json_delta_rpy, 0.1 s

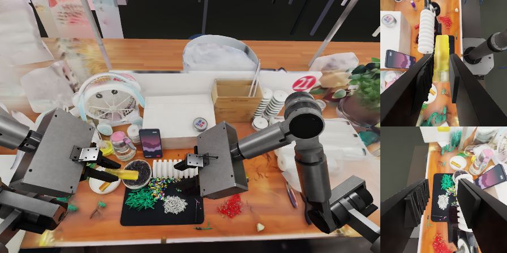R 348 50 289, -2 67 -74, 100 0 -2, 38. L 349 213 320, -1 -53 -85, -100 0 1, 20. Camera 186 50 749, 56 -5 -83, -3 -100 3

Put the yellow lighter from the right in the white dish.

{"right": {"position": {"x": -0.6, "y": -1.5, "z": 0.7}}, "left": {"position": {"x": 0.1, "y": 1.7, "z": 1.0}, "rotation": {"roll": -0.2, "pitch": 0.0, "yaw": 0.0}, "grip": 0.10}}
